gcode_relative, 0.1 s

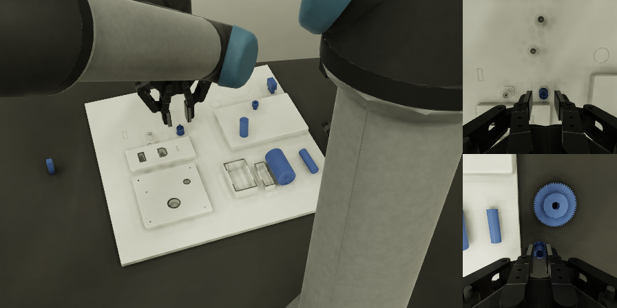R 458 -308 48, 0 0 -100, 15 -99 0, 14. L 599 -25 53, 0 0 -100, 15 -99 0, 29. Camera -126 4 716, 67 -12 -73, -17 -98 0

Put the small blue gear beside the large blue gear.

T1 G91 G1 X0.1 Y0.0 Z-1.8 A0.0 B0.0 C0.0 S0.0
T2 G91 G1 X-0.1 Y-0.2 Z-0.4 A0.0 B0.0 C0.0 S29.0
